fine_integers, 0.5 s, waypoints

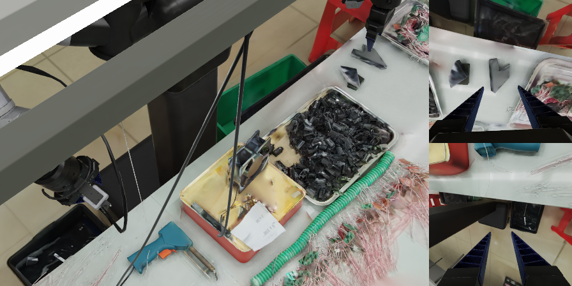R 34 -392 83, 4 37 -93, 10 -93 -36, 47. L 186 552 68, -1 0 -100, -25 97 0, 80. Camera 717 -630 1227, -42 40 -82, 69 72 0
3421,-39172,8321,-27648,-1347,-834,4681,18611,55202,6771,3893,-31124,-61,8021

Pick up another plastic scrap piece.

3421,-39179,8318,-27645,-1348,-832,4832,18597,54834,1669,3866,-31125,-11,8118
